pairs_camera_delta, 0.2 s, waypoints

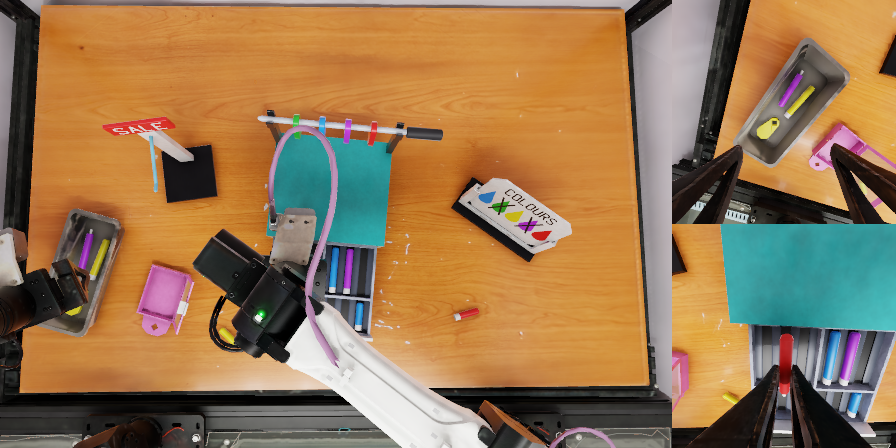R -63 68 650, 1 -10 99, 100 8 -1, 10. L -425 98 628, -9 -10 99, 93 -38 5, 88. Camera 755, 2 -8 -100

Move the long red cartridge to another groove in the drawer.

R: position x=-1 y=+3 z=+23 rotation rx=+0.1 ry=-0.5 rz=+0.1 grip=-4 | L: rotation rx=-0.1 ry=+0.1 rz=+0.1 grip=+1
